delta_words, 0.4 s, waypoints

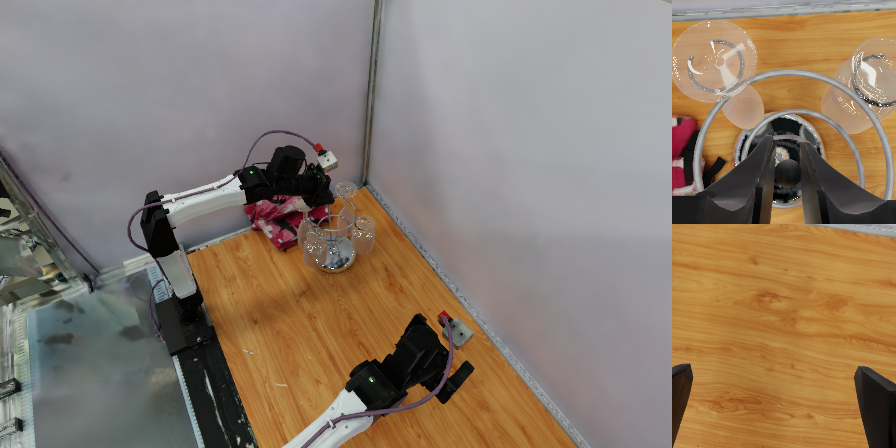R 221 872 367, 71 49 51, 60 -3 -80, 93. L -13 863 836, 81 44 39, 43 2 -90, 12. Camera 1174, 0 76 65, 100 0 0

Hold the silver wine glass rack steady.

R right 0 L left 16 up 26 near 88 tipaway 1 cw 6 tipright 5 close 12
